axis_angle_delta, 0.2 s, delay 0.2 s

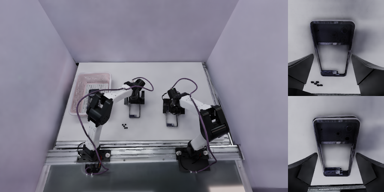R 266 -210 28, 26 -2 -97, -8 -100 0, 91. L 346 55 23, 26 0 -97, -2 -100 0, 91. Camera -158 5 961, 52 -2 -85, -3 -100 1

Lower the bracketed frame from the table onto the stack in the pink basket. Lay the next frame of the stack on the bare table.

right gripper: 9.2
left position: -0.2 0.1 -0.4; rotation: -0.15 0.87 -0.46 0.7
